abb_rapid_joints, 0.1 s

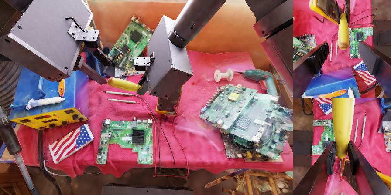R joints 155 -94 -107 -42 35 100 -54, 499 21 193, -12 46 -88, 99 6 -11, 19. L joints 30 92 -56 -78 -44 114 25, 500 109 267, 0 -37 -93, -100 1 0, 49. Camera 294 -10 529, 46 4 -89, 4 -100 -2
T_ROB_R: MoveAbsJ [155.1,-93.9,-107.4,-41.9,35.4,100.3,-54.4], vmax, fine, tool0;
T_ROB_R: g_MoveTo 18.9;
T_ROB_L: MoveAbsJ [29.7,92.1,-55.8,-77.8,-44.3,114.3,24.5], vmax, fine, tool0;
T_ROB_L: g_MoveTo 48.9;

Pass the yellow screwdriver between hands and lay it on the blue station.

T_ROB_R: MoveAbsJ [155.1,-93.9,-107.3,-41.9,35.3,100.3,-54.4], vmax, fine, tool0;
T_ROB_R: g_MoveTo 0.0;
T_ROB_L: MoveAbsJ [30.0,92.1,-55.5,-77.5,-44.0,113.8,24.7], vmax, fine, tool0;
T_ROB_L: g_MoveTo 48.6;
